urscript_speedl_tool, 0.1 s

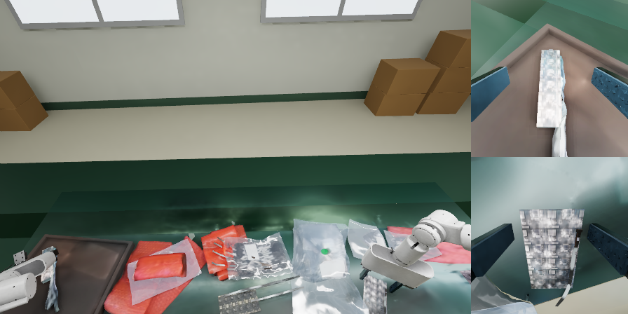R 487 859 302, 0 100 0, 89 0 -45, 86. L -711 794 355, -38 70 61, 84 0 54, 94. Base. Camera 879, -1 66 75, 100 1 0

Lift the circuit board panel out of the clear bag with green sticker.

speedl(in_tool([-0.023, 0.004, 0.021, 0.00, -0.03, -0.09]), a=5) # right
rq_move(23) # right
speedl(in_tool([0.000, 0.000, 0.000, 0.00, 0.00, 0.00]), a=5) # left
rq_move(1) # left
set_base([0.000, 0.000, 0.00])
